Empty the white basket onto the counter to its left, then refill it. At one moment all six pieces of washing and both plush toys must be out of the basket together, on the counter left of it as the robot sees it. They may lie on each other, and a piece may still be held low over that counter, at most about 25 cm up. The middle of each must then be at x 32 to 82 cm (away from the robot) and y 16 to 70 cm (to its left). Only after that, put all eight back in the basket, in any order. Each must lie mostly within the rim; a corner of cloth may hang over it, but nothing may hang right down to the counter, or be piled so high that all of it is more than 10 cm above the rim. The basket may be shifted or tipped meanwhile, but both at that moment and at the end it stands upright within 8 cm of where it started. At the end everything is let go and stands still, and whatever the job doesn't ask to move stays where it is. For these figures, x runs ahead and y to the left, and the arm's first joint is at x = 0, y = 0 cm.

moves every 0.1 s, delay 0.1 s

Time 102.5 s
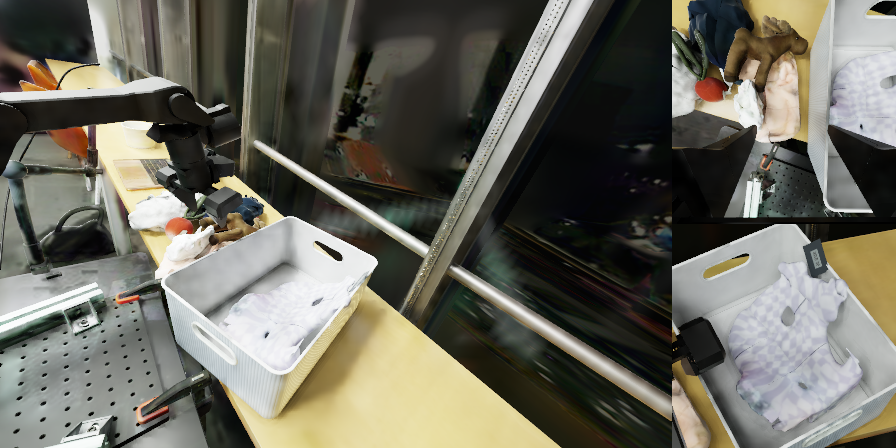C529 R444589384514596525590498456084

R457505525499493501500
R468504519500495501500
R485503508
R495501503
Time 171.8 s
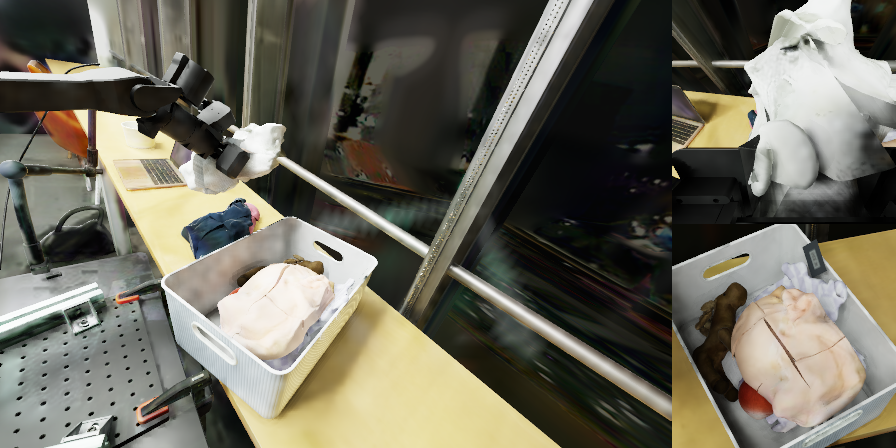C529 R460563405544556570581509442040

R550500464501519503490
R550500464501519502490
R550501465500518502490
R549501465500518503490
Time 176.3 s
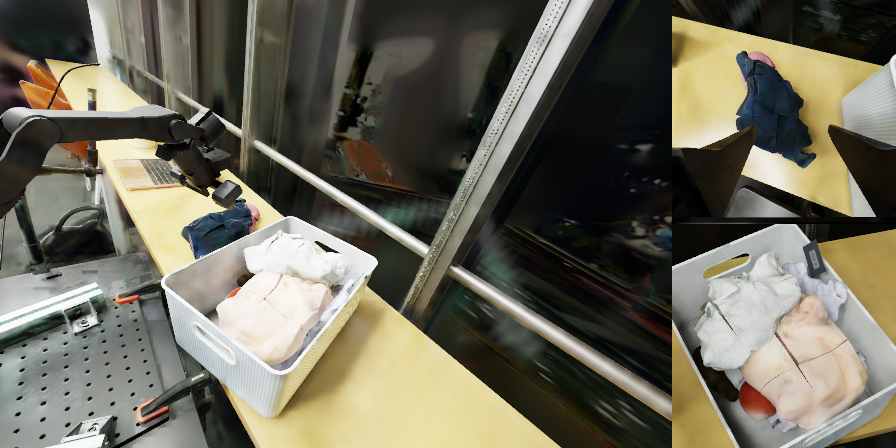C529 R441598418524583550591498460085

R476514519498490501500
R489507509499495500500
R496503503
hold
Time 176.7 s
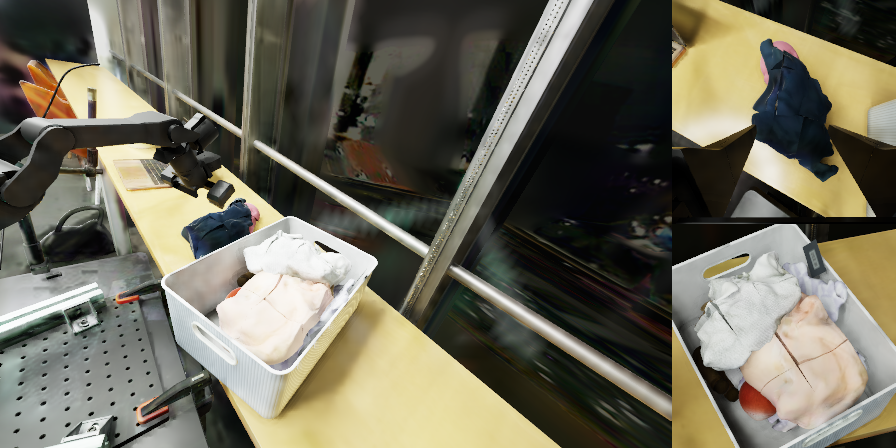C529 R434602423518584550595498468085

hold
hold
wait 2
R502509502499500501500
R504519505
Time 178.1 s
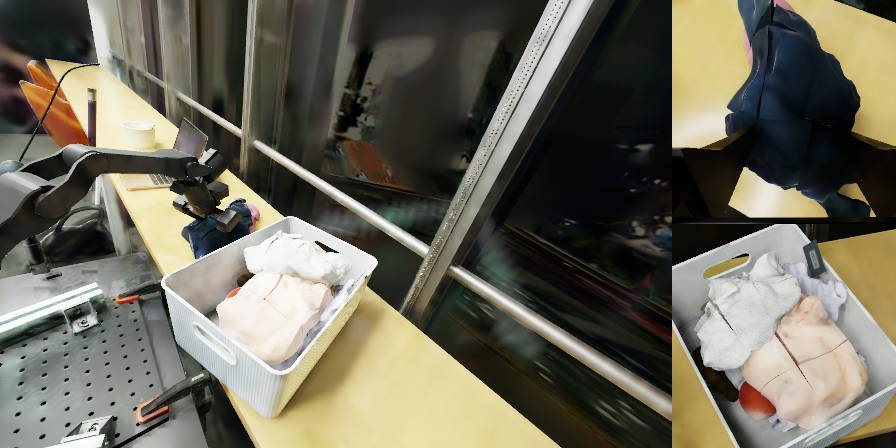C529 R438626426517587546595499468085

R500522502
R500520502
R500513500499500500460
R499506500499500500460
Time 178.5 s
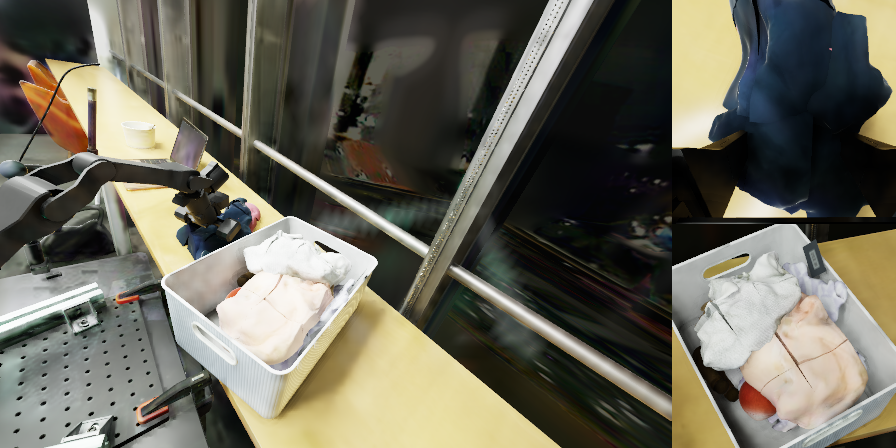C529 R438633427517587546595499468070

R500502500499500501460
R499503500499500501460
R500503499499500500469
R501502499499500500473
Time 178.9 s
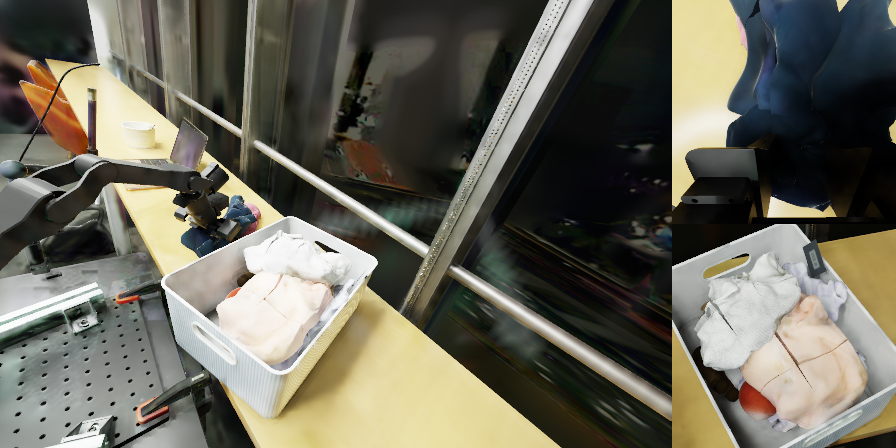C529 R438633427516588545595499468027

R500501499499500500474
R500500500500500500474
hold
hold
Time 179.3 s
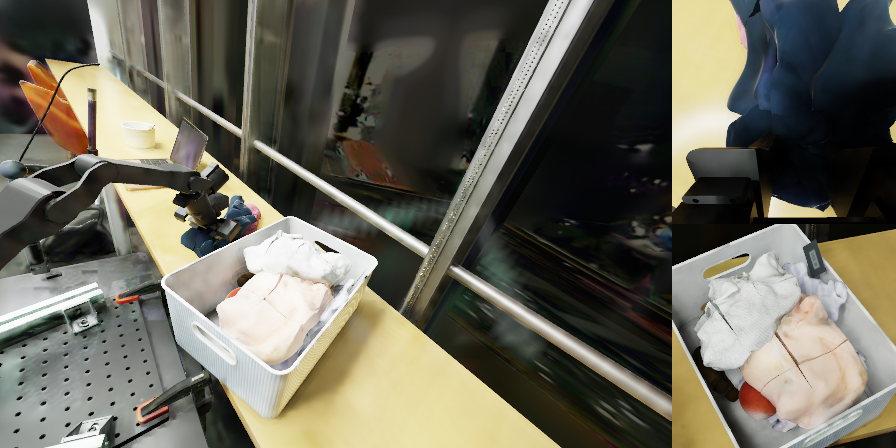C529 R438633427516588545595499468027

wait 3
R500493499
R500486499
R499482500
R498478501
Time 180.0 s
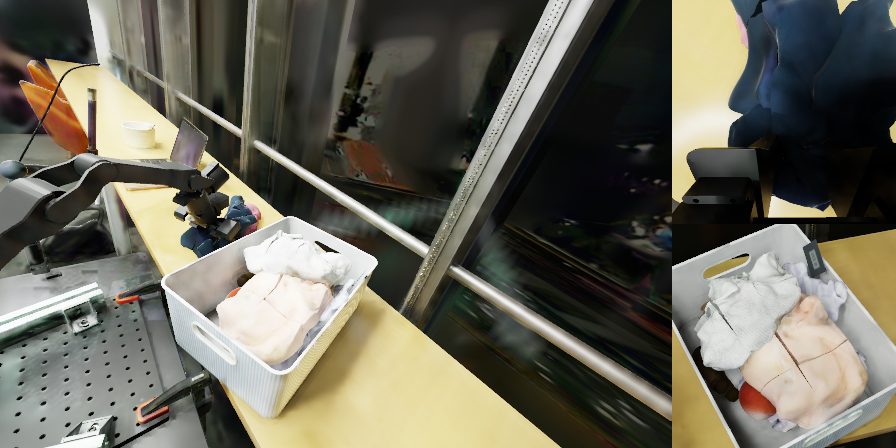C529 R438630427516589544595499468027

R499477501502500499490
R498478501503500499490
R499473501505500498490
R498469500506500498490
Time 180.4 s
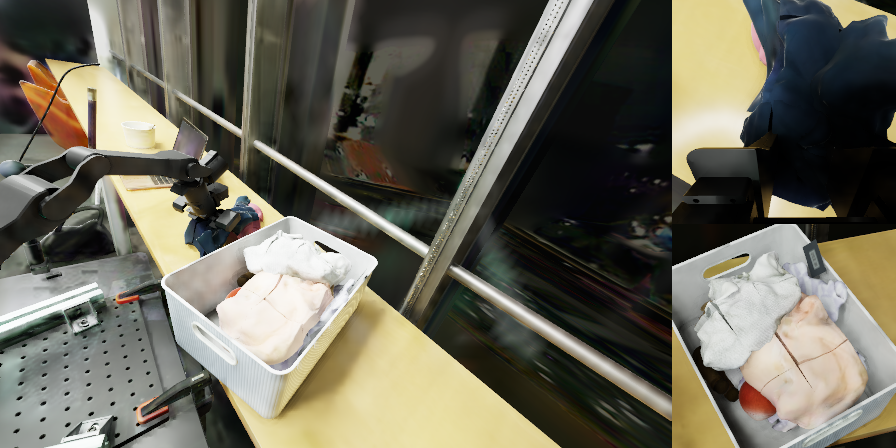C529 R437623427517587546595499468027

R497457500509500497490
R497447499512500496490
R497441499514500495490
R496441499513500496490
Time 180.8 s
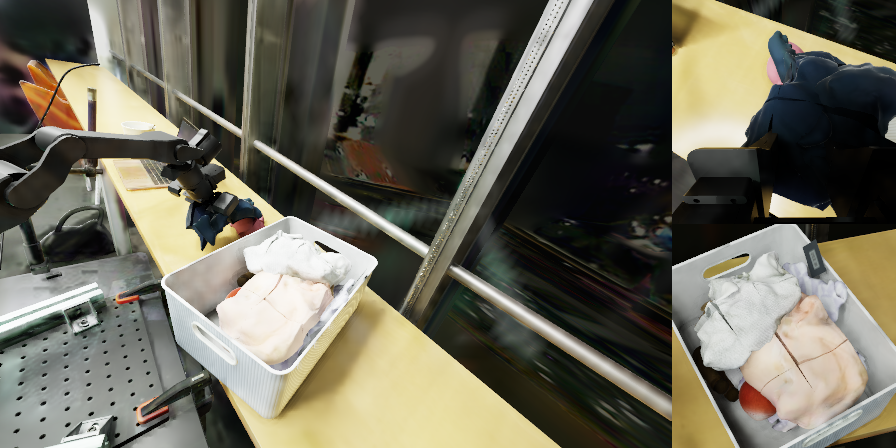C529 R437604427521579558595498467026

R496442499513500496490
R496441498513500496490
R496441498514499495490
R496440498514500495490
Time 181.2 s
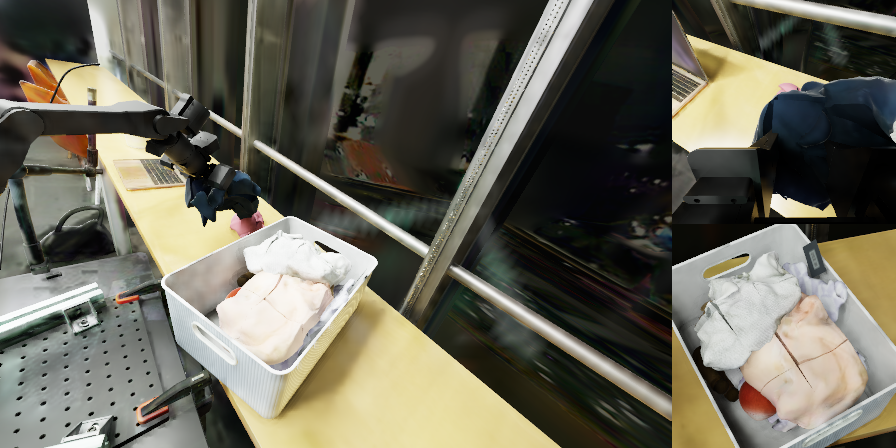C529 R436582427525567570594498467026

R495440498514500495490
R496440498513500496490
R496443498513500496490
R495445498512500496490
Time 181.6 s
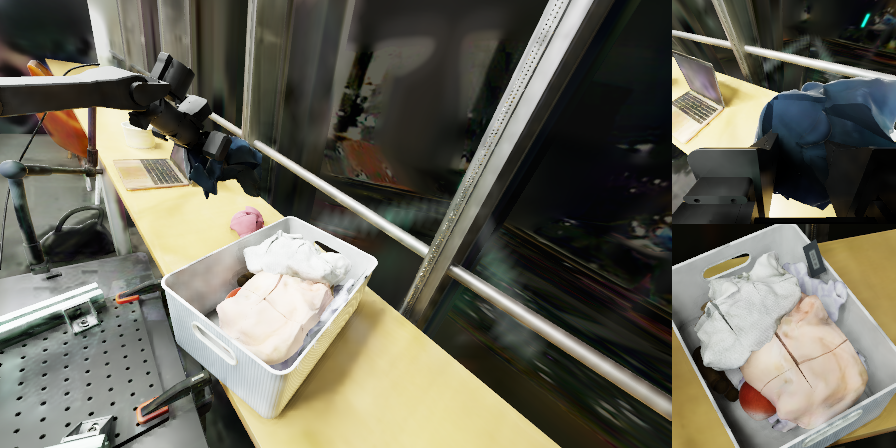C529 R435560427529552580594498467026

R496457498510499497490
R497469498507499498490
R498485499503500499490
R499491500
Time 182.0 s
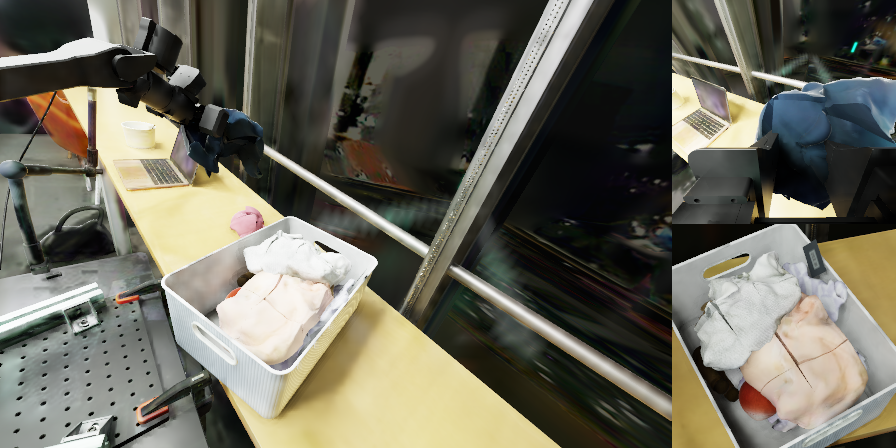C529 R435548427531544584594499467026

R499496500
R500496499
R499497499
R499495499
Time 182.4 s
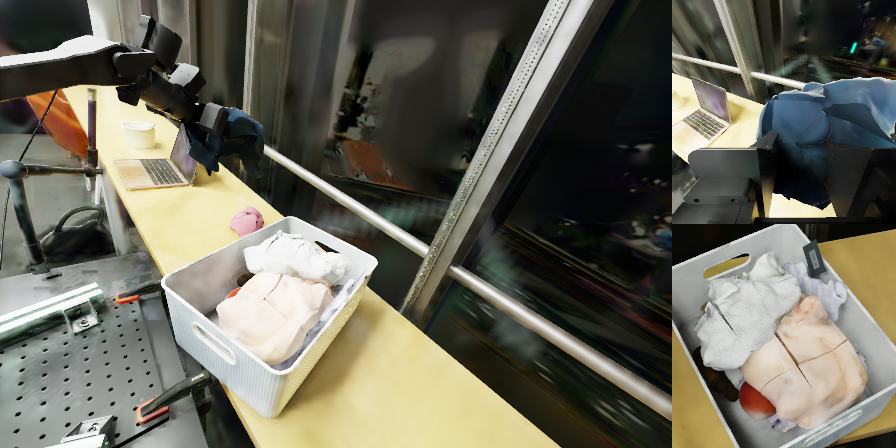C529 R435548427531544584594498466026

R499497499
hold
hold
hold
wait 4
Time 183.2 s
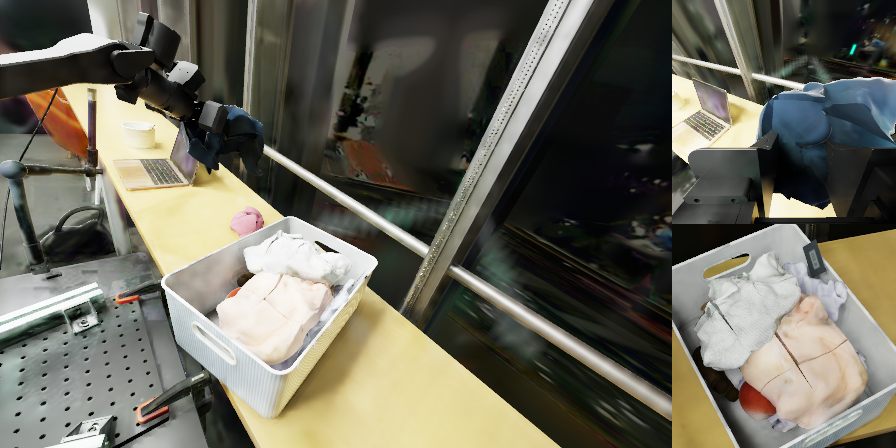C529 R435547427531544585594498466026

hold
R499499500501500500482
R499500500500500500485
R500501500500500500485
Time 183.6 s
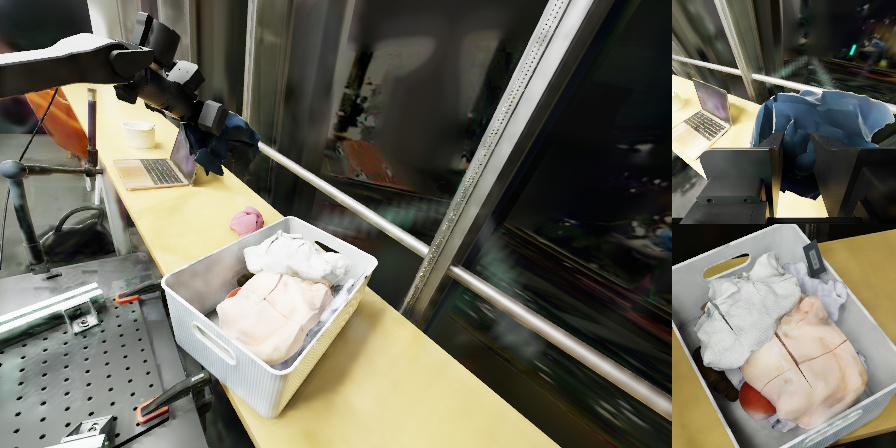C529 R435547427531543585594499466016

R501500500500500500485
R500502501
hold
hold
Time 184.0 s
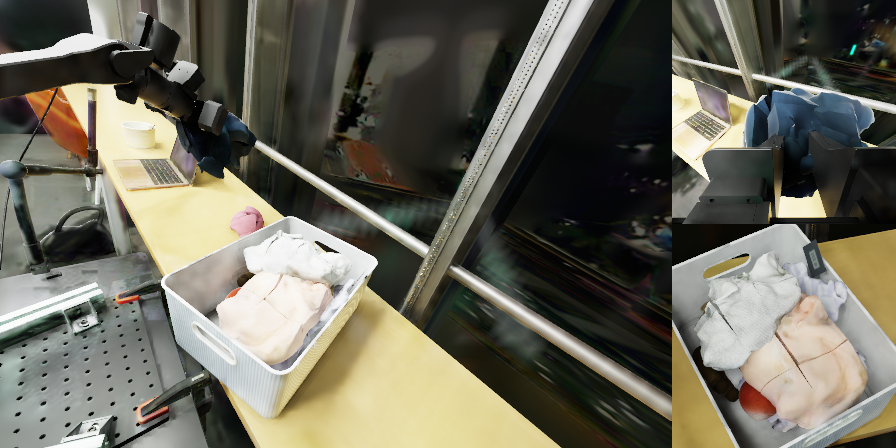C529 R435547427531543585594499466014

hold
hold
hold
hold
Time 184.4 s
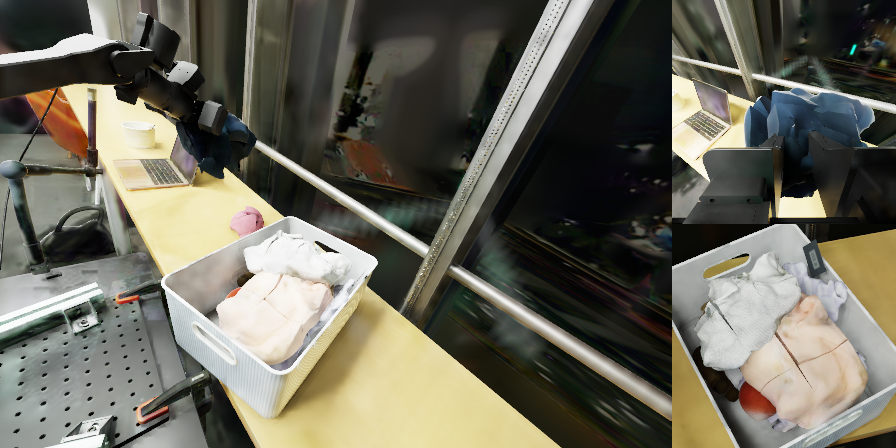C529 R435547427531543585594499466014

hold
hold
hold
hold
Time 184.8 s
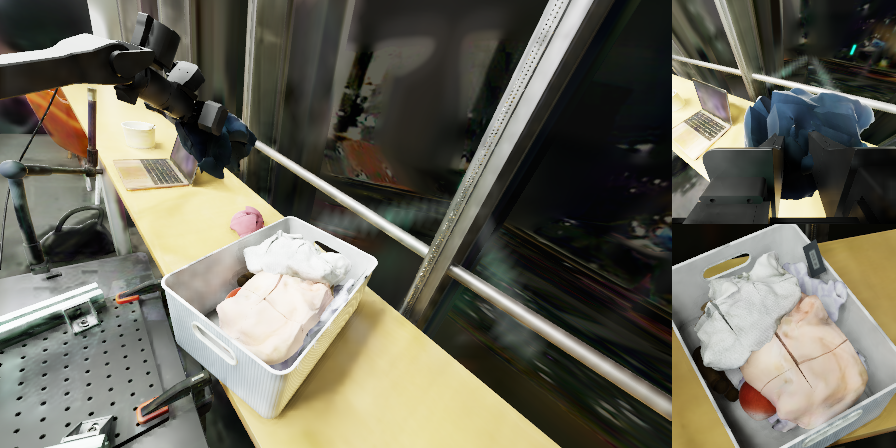C529 R435547427531543585594499466014

hold
hold
hold
hold
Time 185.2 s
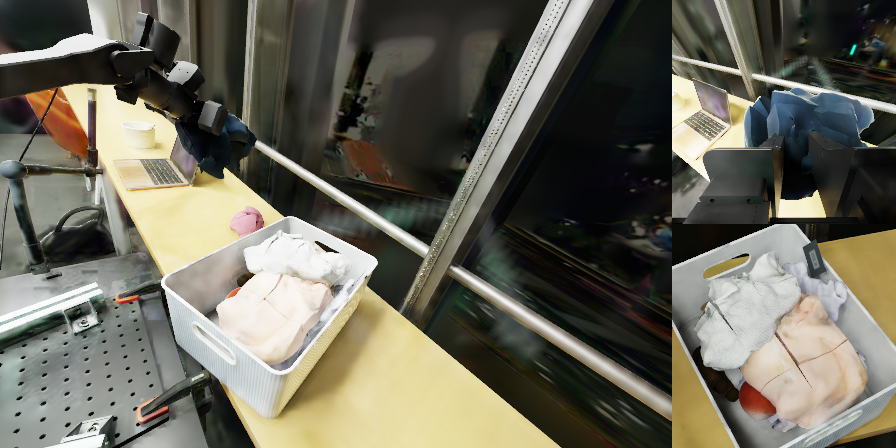C529 R435547427531543585594499466014

hold
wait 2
R507501492499502500490
R513502484498503501490
R525503472497507502490
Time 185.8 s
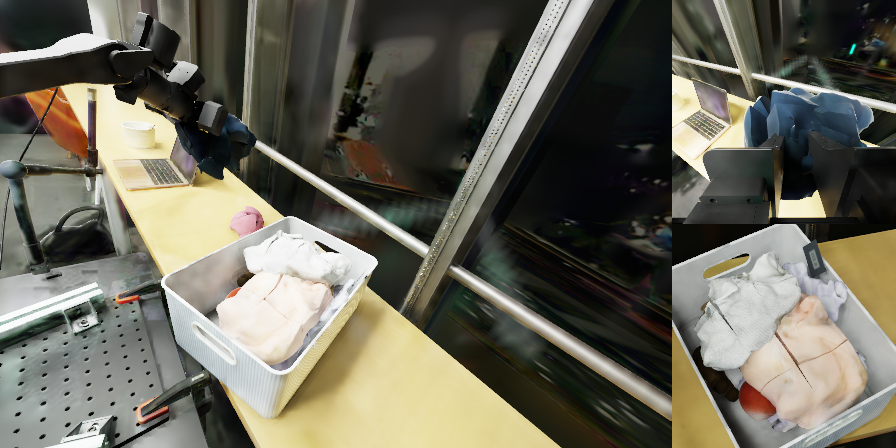C529 R437547424533544584593499464014

R531503463496509502490
R537503457496510502490
R538503454496511502490
R540504453495511502490
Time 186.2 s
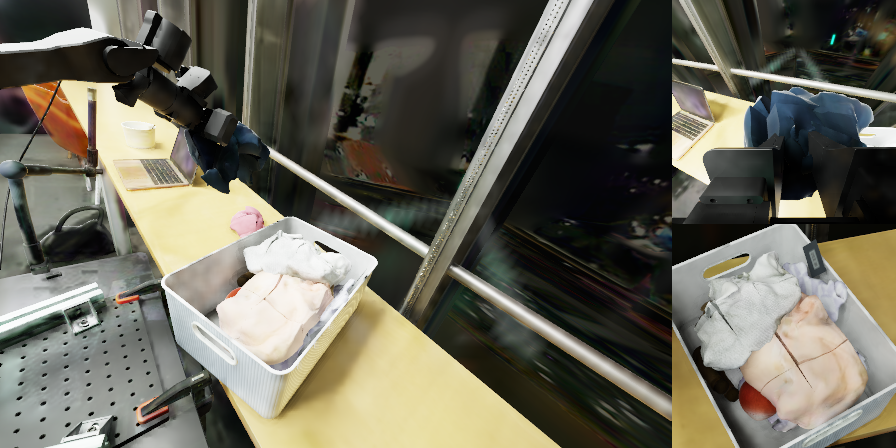C529 R451548407542549576588499452014

R539505454495511503490
R539505453495511503490
R539505453495511503490
R539504454495511502490
